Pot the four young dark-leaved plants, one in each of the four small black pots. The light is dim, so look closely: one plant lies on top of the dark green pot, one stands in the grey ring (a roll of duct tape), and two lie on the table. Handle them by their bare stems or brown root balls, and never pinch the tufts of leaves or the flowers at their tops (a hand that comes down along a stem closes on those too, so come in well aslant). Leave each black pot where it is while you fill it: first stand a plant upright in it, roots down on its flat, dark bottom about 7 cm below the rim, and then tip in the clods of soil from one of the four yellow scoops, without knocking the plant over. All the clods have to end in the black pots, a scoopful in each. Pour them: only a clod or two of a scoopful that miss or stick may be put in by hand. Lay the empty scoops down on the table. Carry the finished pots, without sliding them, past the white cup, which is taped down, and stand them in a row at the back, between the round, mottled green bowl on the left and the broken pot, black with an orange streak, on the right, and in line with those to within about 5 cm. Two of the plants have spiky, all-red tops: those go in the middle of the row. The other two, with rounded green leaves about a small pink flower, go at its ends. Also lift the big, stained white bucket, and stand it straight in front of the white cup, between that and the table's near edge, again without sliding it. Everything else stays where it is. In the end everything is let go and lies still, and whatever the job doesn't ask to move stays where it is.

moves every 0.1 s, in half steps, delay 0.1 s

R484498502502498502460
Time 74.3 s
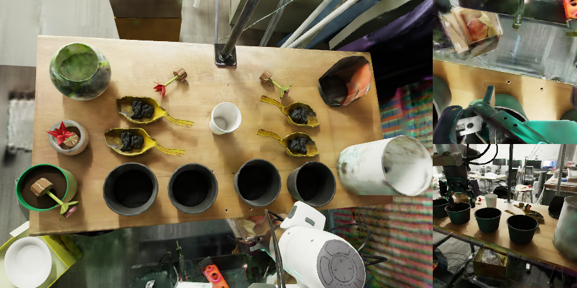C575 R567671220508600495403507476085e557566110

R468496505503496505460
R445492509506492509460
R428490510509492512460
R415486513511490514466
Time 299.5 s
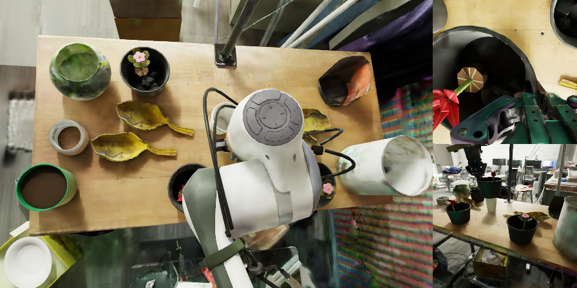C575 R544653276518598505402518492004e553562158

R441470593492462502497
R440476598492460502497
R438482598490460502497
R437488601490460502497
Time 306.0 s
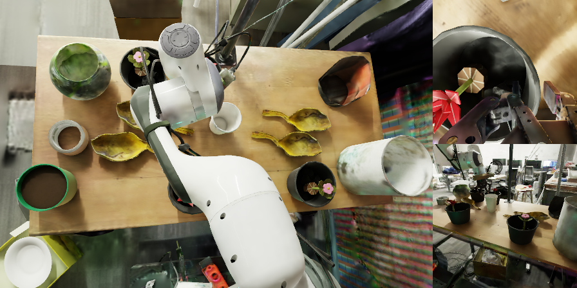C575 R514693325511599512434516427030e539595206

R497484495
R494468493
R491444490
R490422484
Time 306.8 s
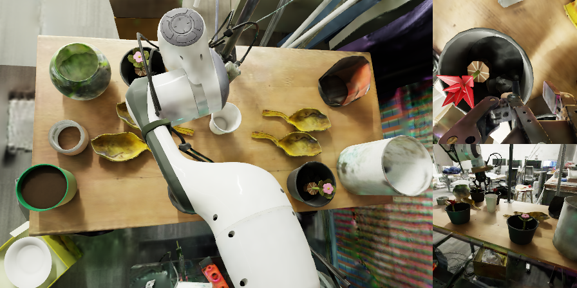C575 R514680323511599511433515428030e540589202

R534478396490510510500
R539482391490510510500
R538484389492510512500
R536484389492512512500
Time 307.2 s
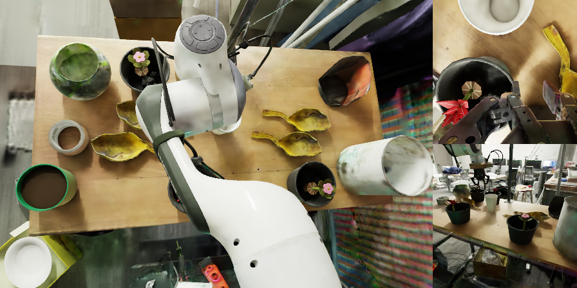C575 R519676312507600506429509430030e544581195

R536484389494512512500
R535486392494512512500
R535490392496510511500
R535492393496510511500
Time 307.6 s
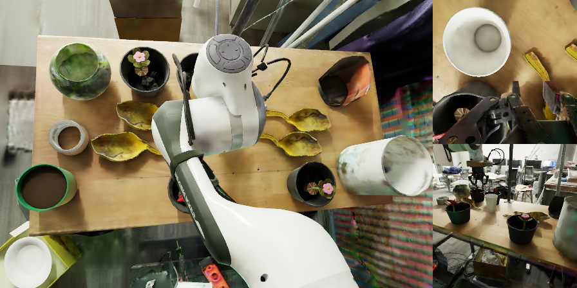C575 R524673298502600500425501434030e547573185

R536494395497512513500
R536494397497512513500
R538496399499512513500
R538496399498512511500
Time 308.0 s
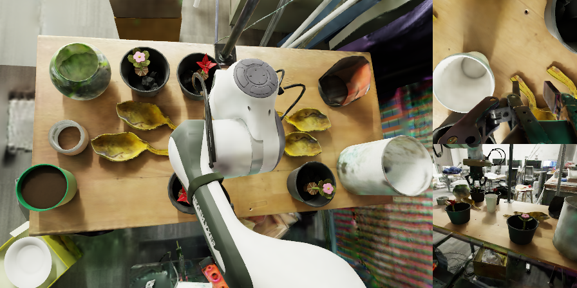C575 R529672285496600495422494438030e550568176

R528498426502510508500
R525498431502510508500
R525500437502510508500
R525502441502510508500
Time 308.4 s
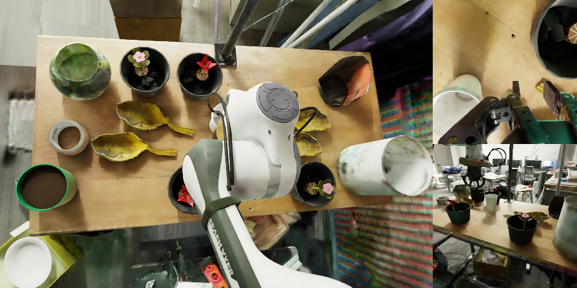C575 R533672274492599492420489442030e552564167

R523502456503508505500
R520500463503506503500
R517500467503506503500
R515502468503506505500
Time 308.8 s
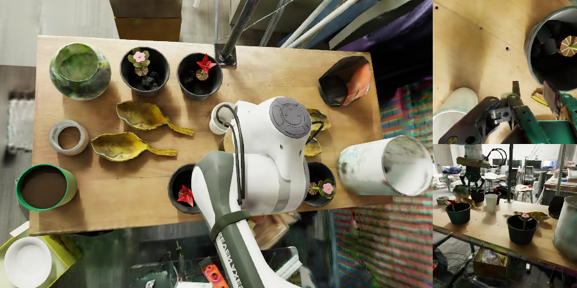C575 R535671268490599491418486444030e553563162

R516502470503506505500
R516500472503506503500
R517500474503506503500
R515500474503506503500
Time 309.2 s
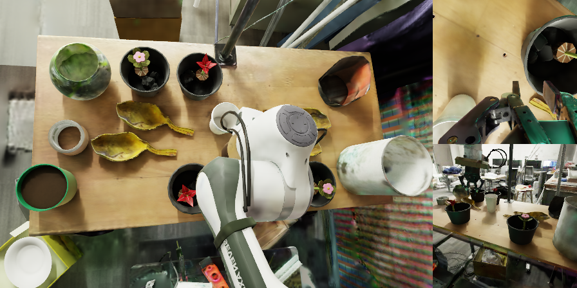C575 R536672265489599490418485445030e553562160

R515500474503506503500
R512500479503506503500
R509500486503504503500
R508500490
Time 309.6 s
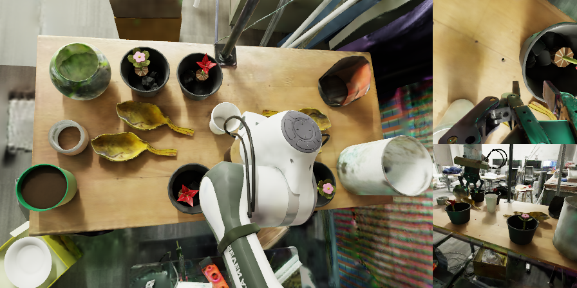C575 R537672262488599490418484446030e554562158

R508500492
R508500492
R508500492
R506500492
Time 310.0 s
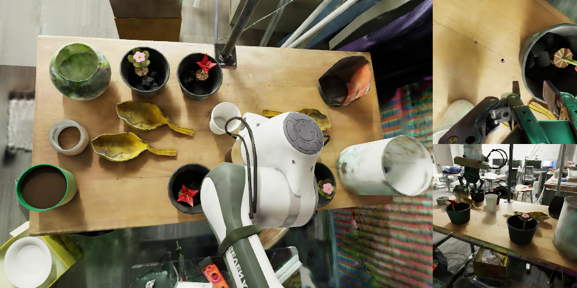C575 R538672262487599489417483446030e554561157

R503500497
hold
hold
R499502504
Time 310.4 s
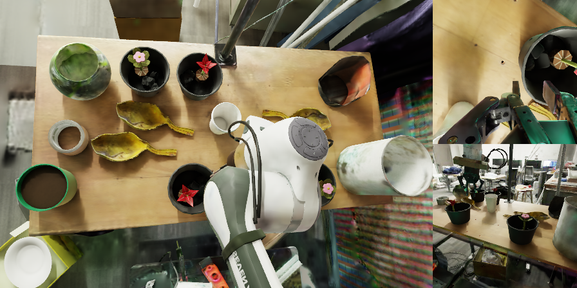C575 R539671261486599491417483447030e554561155

R498502502
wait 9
R496514501
R496526501
R493548497
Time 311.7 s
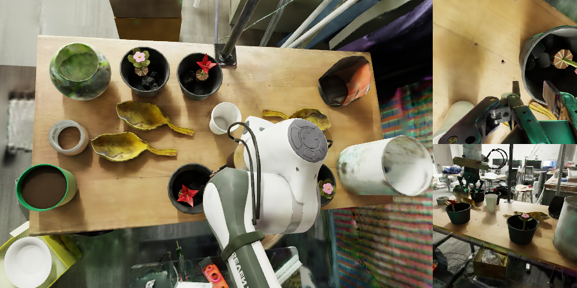C575 R538672261486599491417484447030e554561156

R493566495
R491574496
R491572496
R493554497
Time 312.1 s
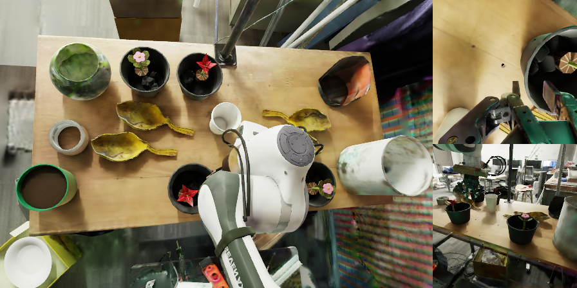C575 R537680260486599491417484447030e554562158

R493544497
R494534499
R494530499
R494524499
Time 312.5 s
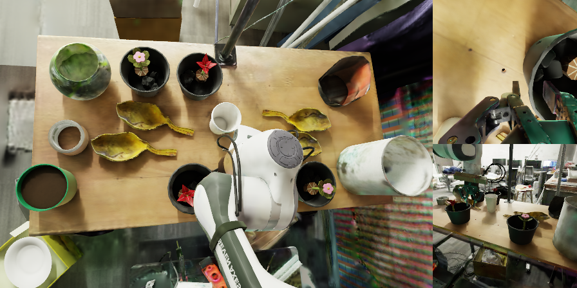C575 R537687260486599491417484447030e553562161

R494522499
R494522499
R494524499
R494524499
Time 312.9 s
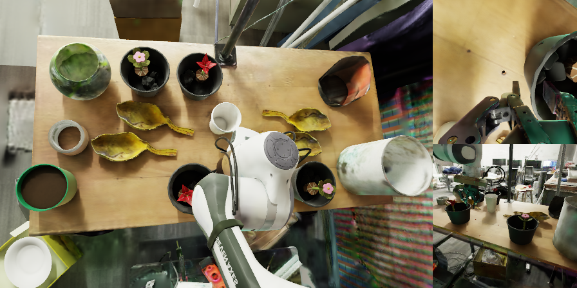C575 R536689259486599491417484447030e553563163

R494520499
R494514499
R494510499
R494506501
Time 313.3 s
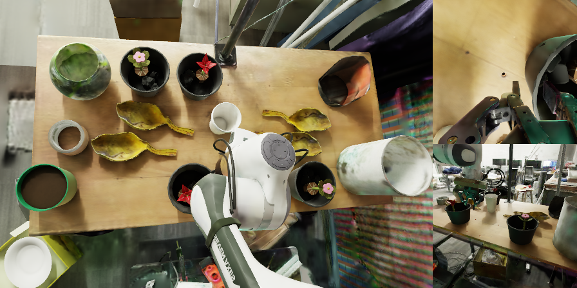C575 R536692259486599491417484447030e553563164

R496504501
R496504501
R496504501
R496504501
R498504500
hold
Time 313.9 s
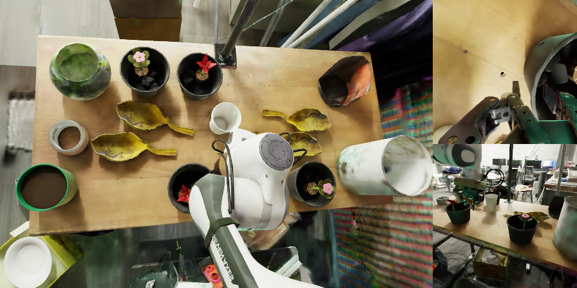C575 R535692259486599491417484447030e553563164

hold
hold
hold
hold
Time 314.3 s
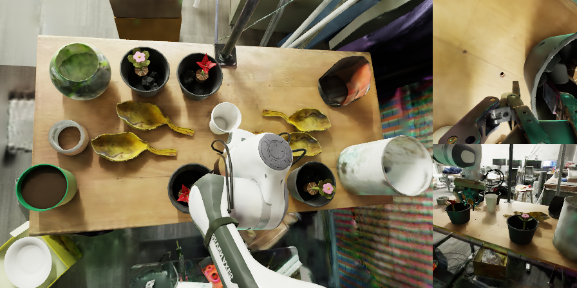C575 R535693259486599491417484447030e553563165

hold
hold
hold
R500498500500500500470
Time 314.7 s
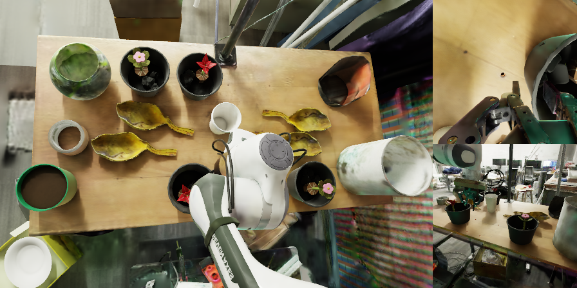C575 R536693259486599491417484447030e553563165

R500498500500500500470
R500498500500500500474
R500498500500500500484
R500498500500500500493
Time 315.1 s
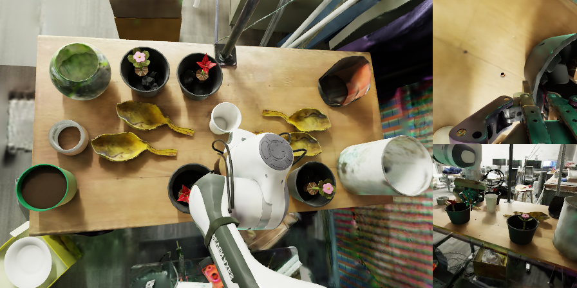C575 R536693259486599491417484447006e553563165

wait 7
R500484500
R500468500
R502440502
R502414502500502500496
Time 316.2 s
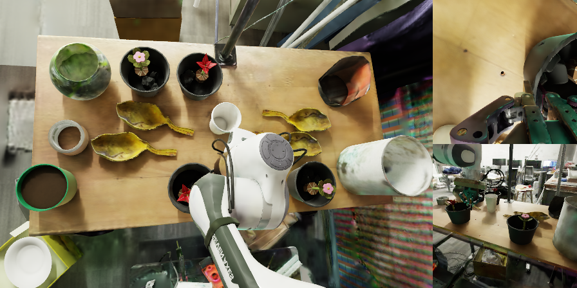C575 R535692260486599492417484447004e553563164

R510396510498508498496
R518388516498516498496
R527392527497522497496
R532400534497526497496
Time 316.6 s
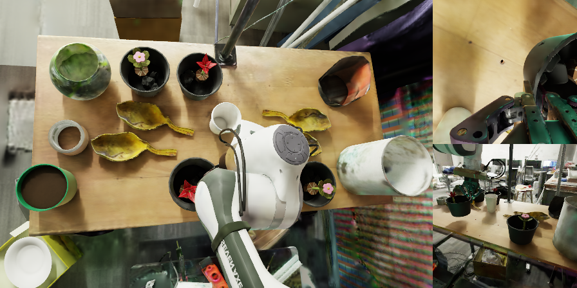C575 R536679262485599493415483449004e554562160

R536408539497528497496
R538412543495530497496
R539414546495532497496
R540416550495534497496
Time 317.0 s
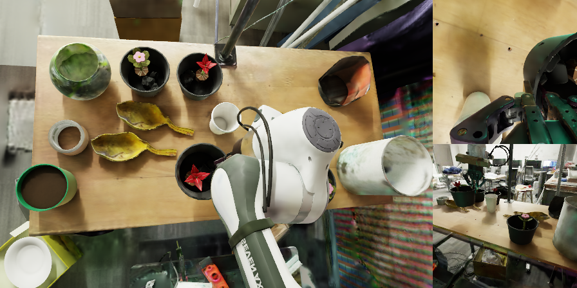C575 R540666269484599496410483461004e554562158

R542426558495536497496
R545434564493538497496
R549446571493540495496
R550454577493542495496
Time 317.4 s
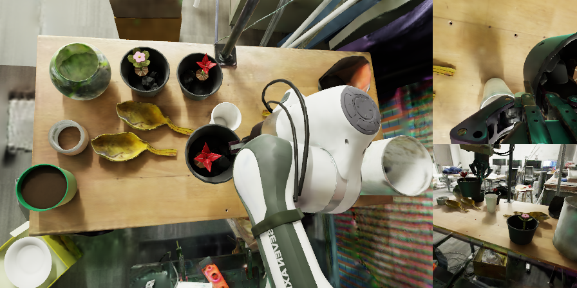C575 R546655276483598499404483476004e555562160

R552464583493544497496
R553470586491546498496
R553476588491548498496
R553480590493550497496
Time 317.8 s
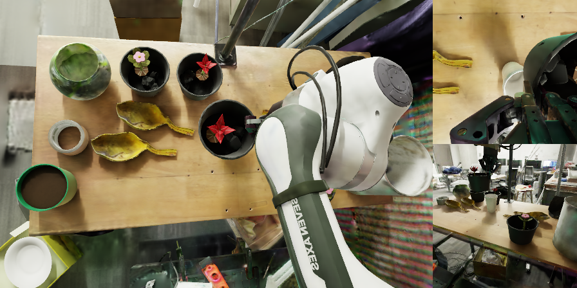C575 R554650287483598502402483497004e557564167

R552486593493550497496
R552490591494550499496
R552494591494550499496
R552498593494550499496
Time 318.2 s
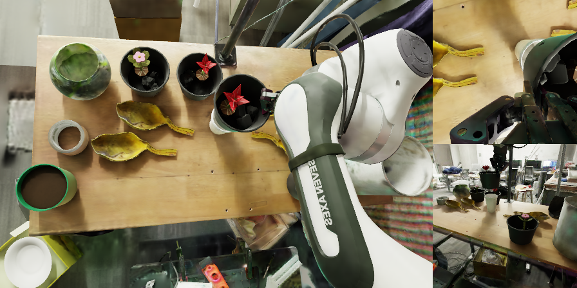C575 R562648300484599506404483521004e558568177

R550502593494550501496
R546506594494550501496
R544514593494550501496
R541522591494548501496
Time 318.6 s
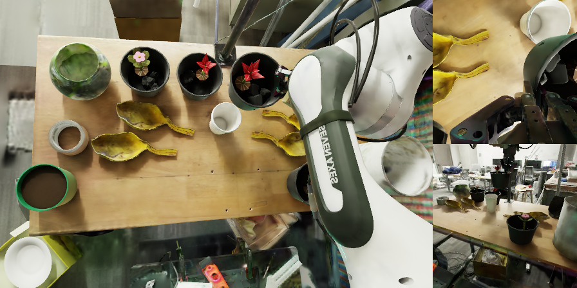C575 R570649312486599509411483543004e560574187

R538538584496544501496
R534550578496540501496
R522568561496530501496
R513578548498522500496
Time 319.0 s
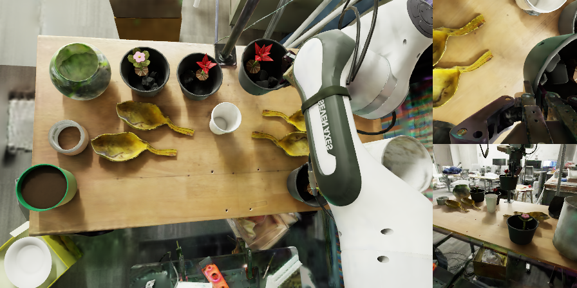C575 R577656322487599510422484561004e562582197

R504584534500514500496
R497582523500510500496
R493576516502506500496
R494570510
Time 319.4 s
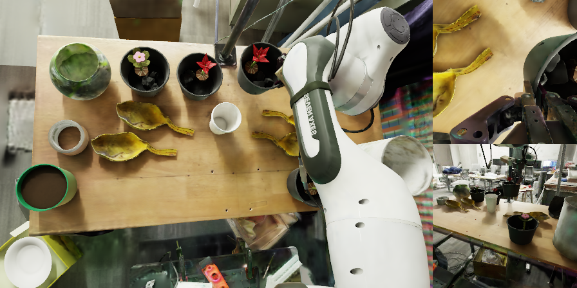C575 R579669326488599510426484565004e563588202

R491564504
R488560501
R486558501
R486554501
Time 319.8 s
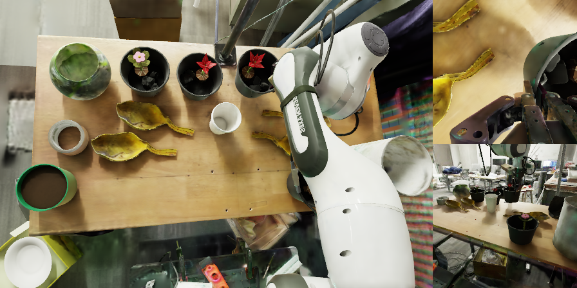C575 R580679327488599510427484566004e563590204

R486538501
R486532501
R486526501
R484526502
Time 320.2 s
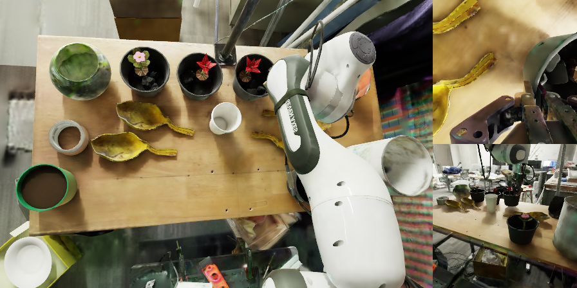C575 R580686327488599510427484567004e563592206

R484520502
R484518504
R486516503
R486518503
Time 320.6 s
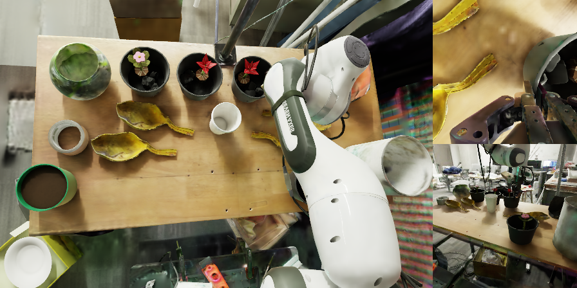C575 R580689326488599510427484567004e563593206

R486520501
R486520501
R486514501
R486508503
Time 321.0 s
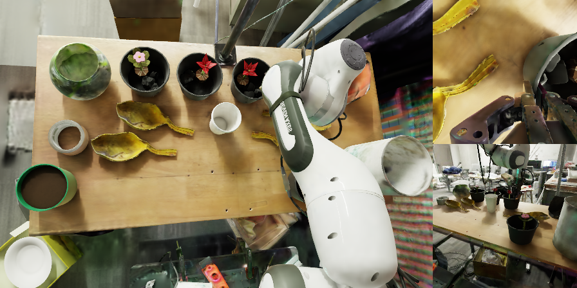C575 R580692327488599510427484567004e563593207

R486504501
R486504501
R486504501
R486504501
R488504501
R490504500
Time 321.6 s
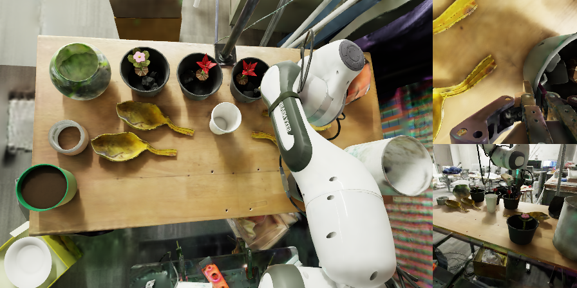C575 R579692327488599511427484567004e562594207

R495502497
R499502496
R501502496
R501502496
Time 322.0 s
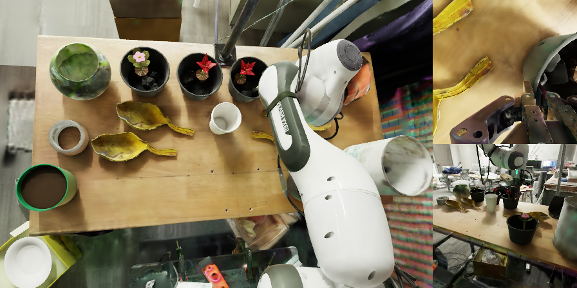C575 R578692327488599511427483566004e562594207

R501502496
R501502496
R501502496
R501502496
R501502496
R501502496
R501502496
R502502498
R502502498
R502502498
R502502498
R502502498
hold
R502502498498500498526
R502502498498500498526
R502502498498500500523
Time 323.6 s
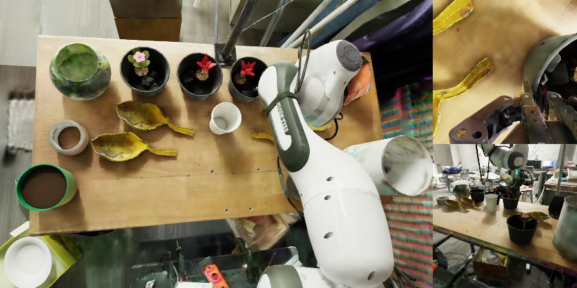C575 R578693327488599511427484566011e562593207

R503494503500500500514
R503492505500500500505
R501490506
R501490506
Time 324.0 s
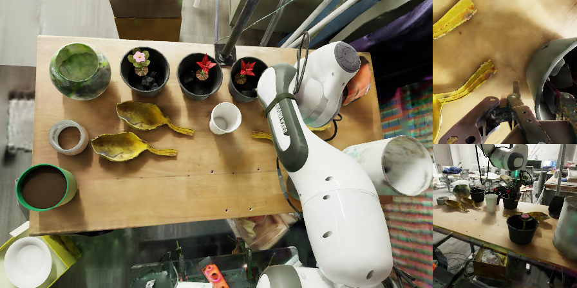C575 R578694326488599510427484567030e562593207

R501492506
R501494506
R503498503
hold
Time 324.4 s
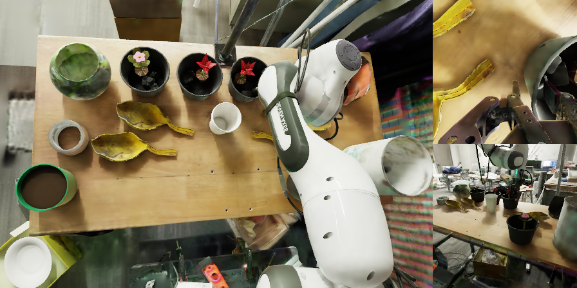C575 R578692327488599510427484566030e562593207

R502504502
R504488499
R504474499
R507446494
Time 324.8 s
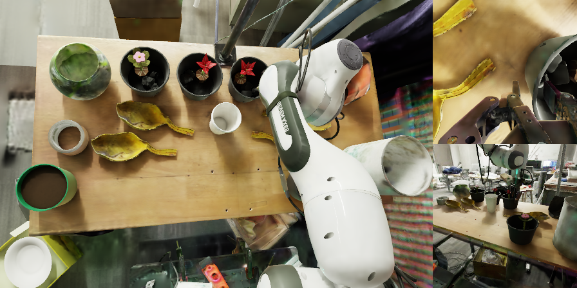C575 R578692327488599510427484566030e562593207

R509424488
R514422464499498496500
R520426442497496495500
R522450417494494491500
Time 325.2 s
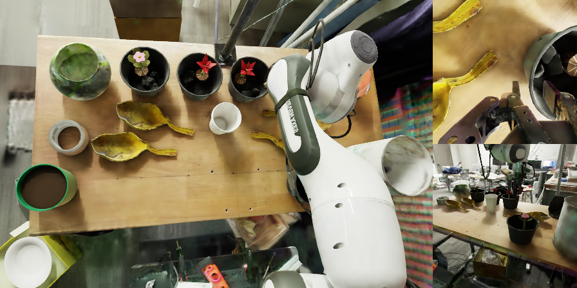C575 R581683326489599510426485566030e562590204

R522470399492492492500
R520486389491490490500
R518490383491488490500
R516490383491486490500
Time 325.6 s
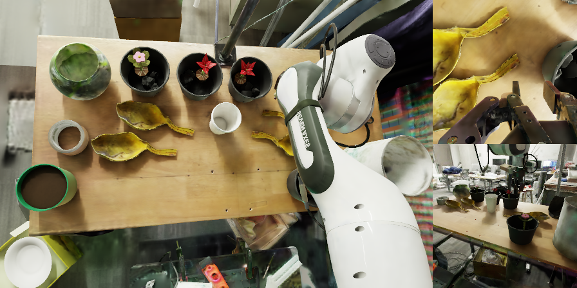C575 R586678315494600505423492564030e562583198

R515488384494486491500
R515488386496486491500
R515488388496486491500
R516488390497486488500
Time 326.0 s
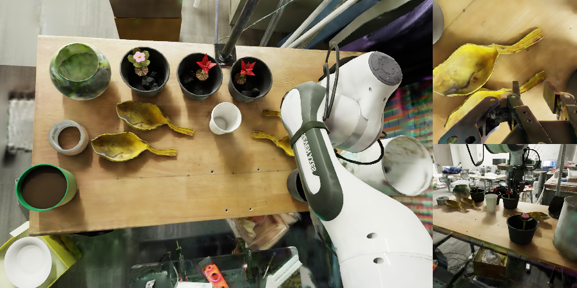C575 R591676300500600499419500559030e562576189

R516488392498486490500
R515490394500486490500
R515490396500486490500
R505494423503490493500
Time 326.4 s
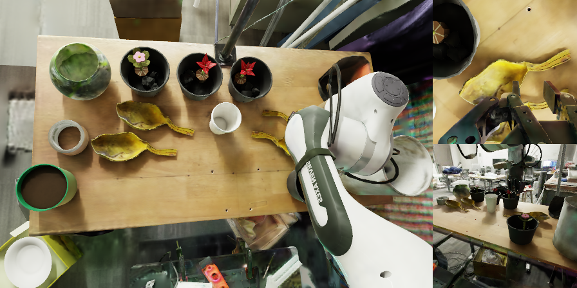C575 R596674286506600494416508554030e561570180

R502494430503490493500
R500496438503490495500
R503496440503488495500
R498498457503490497500
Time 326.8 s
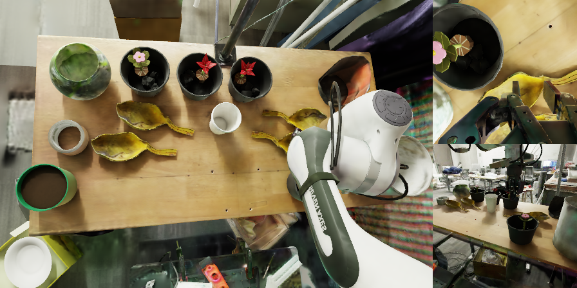C575 R598673276510599491415513551030e561566172

R497498462505492497500
R497500468505492497500
R497500470505492497500
R496500472506494499500
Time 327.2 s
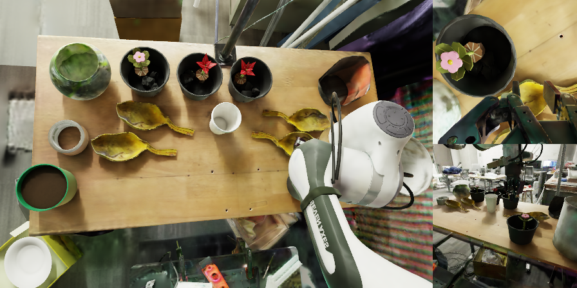C575 R600672270512599490414516549030e561565168

R497500476506494499500
R497500478506494499500
R497500478506494499500
R496502481506494499500
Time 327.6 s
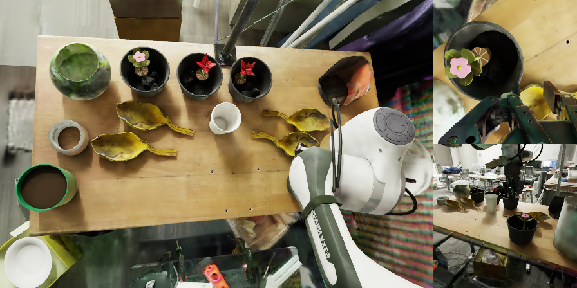C575 R601671267514598489414517548030e561564165

R493502485506494499500
R492502492506494501500
R491502496506494501500
R491504498506496501500
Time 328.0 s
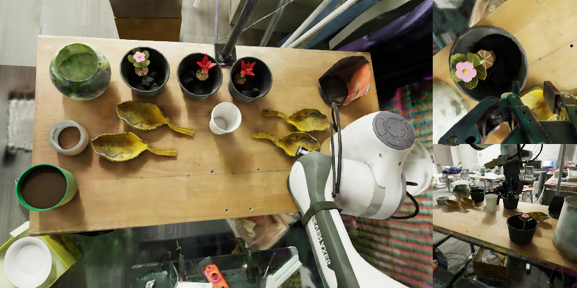C575 R601671265515598489413518547030e561563163

R491504498506496501500
R491504498506496501500
R491502498506496501500
R493500497
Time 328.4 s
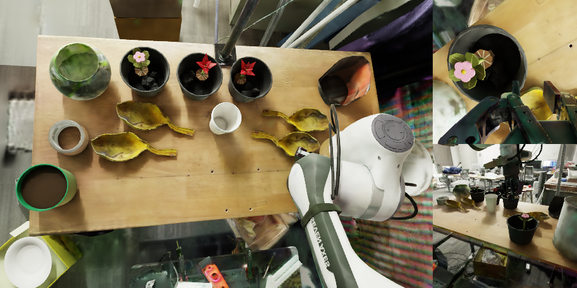C575 R601672265515598490413517546030e561563163

R496498499
hold
hold
hold
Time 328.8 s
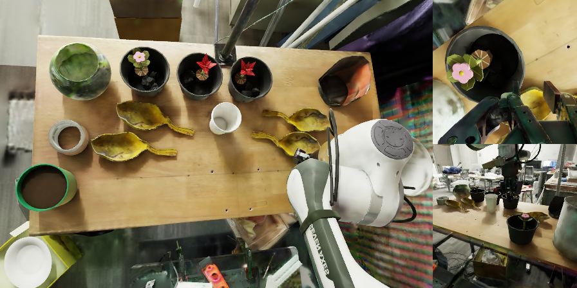C575 R600671264515599492412516545030e561562161

R502502502
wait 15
R503512503
R504524501
R508546498
